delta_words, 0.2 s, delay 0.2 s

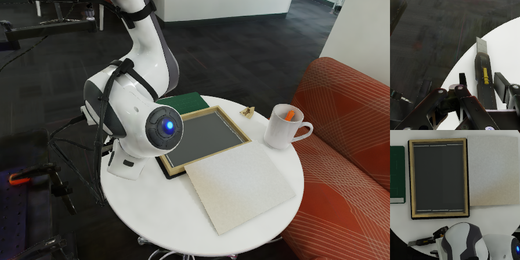R -174 504 477, -45 70 55, 79 1 62, 41. Camera 551, 6 67 74, 100 -9 0

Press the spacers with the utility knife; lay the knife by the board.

R right 13 away 3 tipright 1 close 1
